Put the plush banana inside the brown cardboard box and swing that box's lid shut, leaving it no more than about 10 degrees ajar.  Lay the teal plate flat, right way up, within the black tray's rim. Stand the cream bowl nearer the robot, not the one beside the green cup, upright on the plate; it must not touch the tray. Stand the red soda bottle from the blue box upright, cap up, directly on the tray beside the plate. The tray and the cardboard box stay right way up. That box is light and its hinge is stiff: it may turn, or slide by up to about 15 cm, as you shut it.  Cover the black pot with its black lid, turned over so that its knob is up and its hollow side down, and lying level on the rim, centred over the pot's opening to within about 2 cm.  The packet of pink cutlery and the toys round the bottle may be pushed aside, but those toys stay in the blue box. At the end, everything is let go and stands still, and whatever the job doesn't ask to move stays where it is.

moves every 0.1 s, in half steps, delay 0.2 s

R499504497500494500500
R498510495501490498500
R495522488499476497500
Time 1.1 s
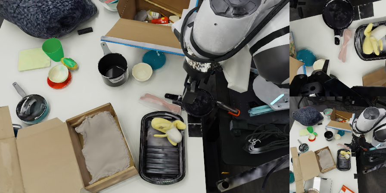C563 R527651343494599516476514404089e643554363

R490534481500462496500
R487544477498452495500
R487548477498446495500
R486550479498444495492
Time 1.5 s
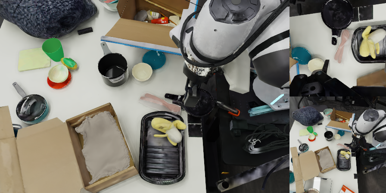C563 R527653340494599515487514402089e642553364

R486550479498444495492
R486548479498444495490
R486546479498442495500
R488546480498442495493
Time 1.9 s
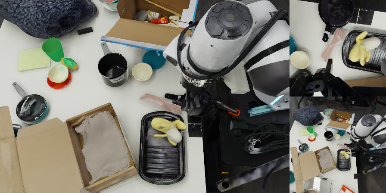C563 R526661336493599512514513402080e636552365

R488546480498442495500
R488544480498442495492
R489544483498442495500
R489542483498442495492
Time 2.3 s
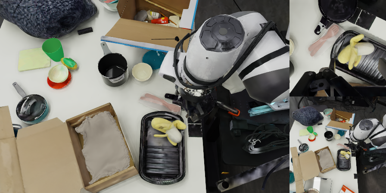C563 R525667333494599509541511409072e630551366

R489542483498442495500
R489542483499442497492
R489542483499442497500
R491540484497442496500
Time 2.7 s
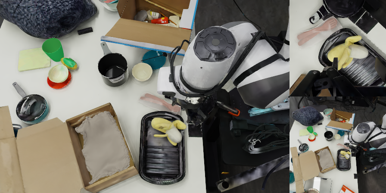C563 R524673330495600507565508424064e624550367

R491540484497442496500
R490538485497442496500
R491536484497442496500
R491536484497442496500
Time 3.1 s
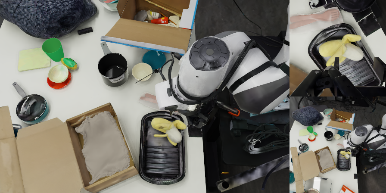C563 R524679327496600504583506445060e618550366

R489534483497442496500
R488532484497442496500
R486530483497442496500
R485520485498460499500
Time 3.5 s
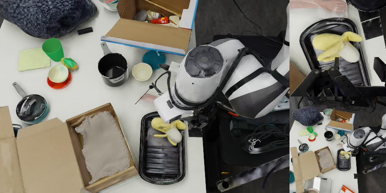C563 R524685325498600503596503471060e612550366

R483516484498462499500
R483514484498462499500
R484514487498464499500
R483514489498464499500
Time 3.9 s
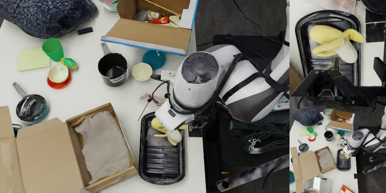C563 R525689323499600502600501492060e608551365

R483516489497462501500
R482514488497464501500
R483512489497470501500
R483508489498474499500
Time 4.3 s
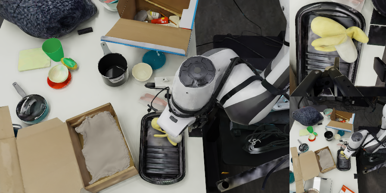C563 R524691322500600501600500510060e605551365

R484504491497482501500
R483500493499488502500
R485498494499494502500
R487498495
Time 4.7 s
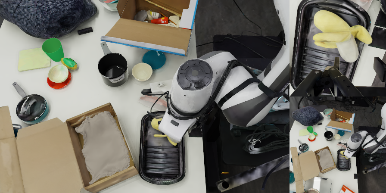C563 R524693321501600501598499521060e603552364

R487498495
R486498497
R488498498
R491498500
R496500500
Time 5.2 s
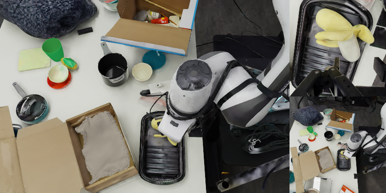C563 R523693321500600500597499522060e602552364

hold
hold
hold
hold
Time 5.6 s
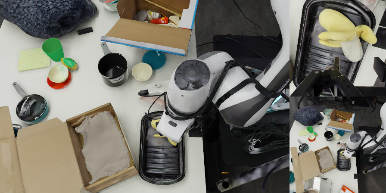C563 R522693321500600500597500523060e601552364

R500510500
R500520500
R502542501
R504562502
R505576503
R505582503
R507568504
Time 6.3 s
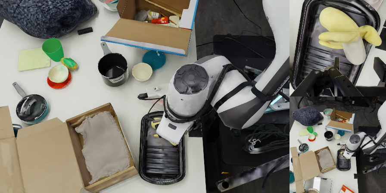C563 R522697321500600500597500525060e597553363

R505552503498506499500
R504530502500506500500
R502512501
R500500500500500500500
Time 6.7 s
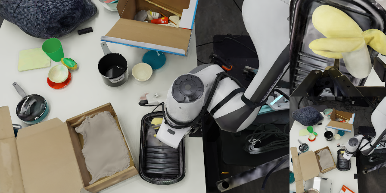C563 R522708321500600500597500525060e589556361

R500500500
hold
hold
R502498501500502500460
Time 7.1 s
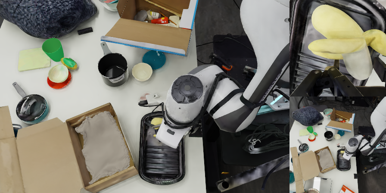C563 R522708321500600500597500525060e588557361

R504498500500504500460
R506498501500504500460
R510500503501506498460
R514498503501506498465
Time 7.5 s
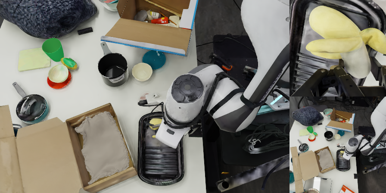C563 R521707321499600500597501525041e589557361

R514498503501506498469
R514486503501506498469
R514472503501506498469
R514438503501506498490
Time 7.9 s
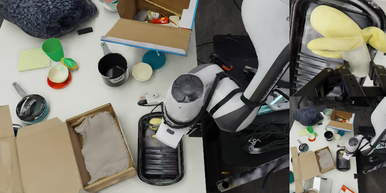C563 R521707321499600500597501525032e589556362

R514404503501506498490
R514376503
R516360504
R518378505
R521404507
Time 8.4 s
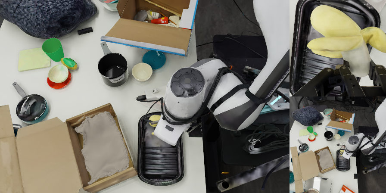C563 R520697320500600500597500523032e596554363

R522440505
R523468503
R521486502
R520492501
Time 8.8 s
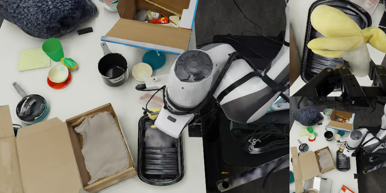C563 R520684321498600500597502523032e607551365

R520492501
R520492501
R517492502
R512492502
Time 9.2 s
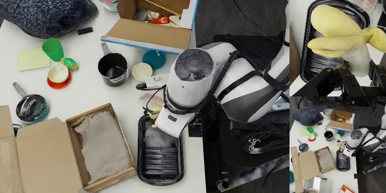C563 R521684321499600500597501523032e608551365

R507494504
R504496505
R502500505
R500502504
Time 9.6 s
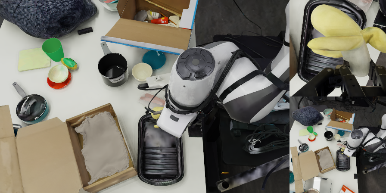C563 R522683320500600500597500523032e609551366

R498502504
hold
hold
hold
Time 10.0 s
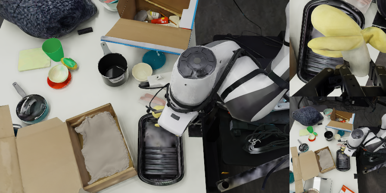C563 R523683321500600500597500523032e610551366

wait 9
R481498492498504499490
R466496486498506499490
R440492477498512499490
R421490469499516497490
R410492465502520496490
R403492466505522496490
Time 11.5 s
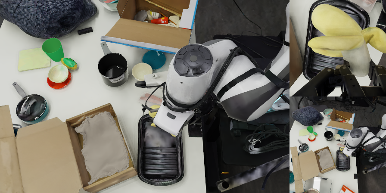C563 R518681320498600499598502521032e608551366

R400494467506522497490
R397494467506522497490
R419498477506518497490
R418500479506518497490
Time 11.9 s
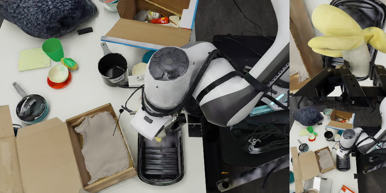C563 R506677315498600498599503512032e599553364

R414502479507520495490
R403500477506522497490
R418504483506518497490
R414514483506520497490
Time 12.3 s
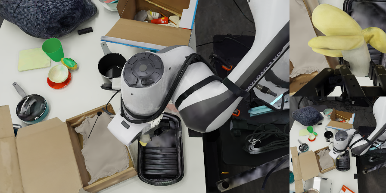C563 R495675311498600498600502504031e591556362

R410520481507520495490
R400522478507522495490
R416524482506518497490
R416536480505520496490
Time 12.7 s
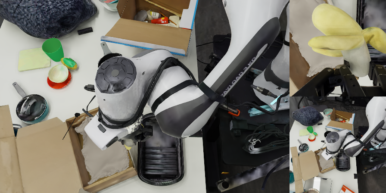C563 R483674308498600498600502496031e582560361

R416546480505520496490
R415550477507520495490
R425570480507518495490
R439582483506514497490
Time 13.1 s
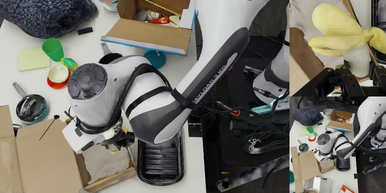C563 R472677305499600497599501488031e572566359

R457578488508510498490
R472574494508508498490
R478564495509506500490
R483558498508506502490
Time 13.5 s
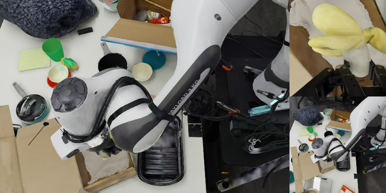C563 R465685303501600496598498482031e564574357

R485552499507504504490
R487548500507504504490
R488544501507504504490
R488540501507504504490
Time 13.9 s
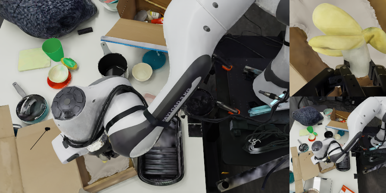C563 R464691302502600496598497482031e561577356

R490540501508504502490
R491540504510502503490
R491542504510502503490
R493540505508504502490
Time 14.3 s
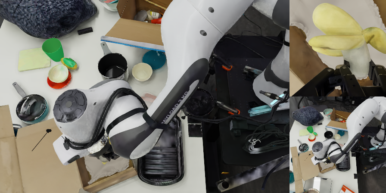C563 R464694302502600496598498481031e559578355

R493536505508504502490
R492530507508504502528
R492530507508504502528
R492528507508504502528
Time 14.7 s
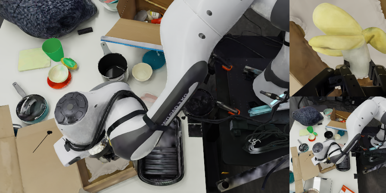C563 R464695302501600496598498482031e559579355

R493528505508504502519
R493522501506502501509
R495512497
R495504497
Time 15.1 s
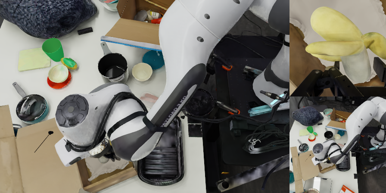C563 R464698303501600499598498480059e558580355

hold
R499496502
R501496503
R504498502
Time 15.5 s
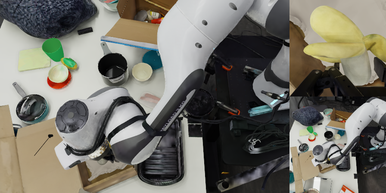C563 R463700302501600500598499480059e557581353

R505498503
R505498503
R505498503
R505498503
R505498503
R505498503
R505498503
R504498502
R504498502
R504498502
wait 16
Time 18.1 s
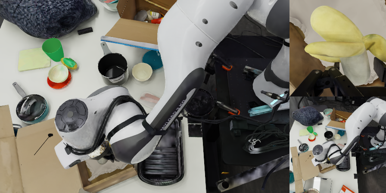C563 R463699303501600500598499480059e558581354

R498484499
R498468499
R500430500
R502396501
R512386504504494497500
R520388509508488493500
R536420517514476487500
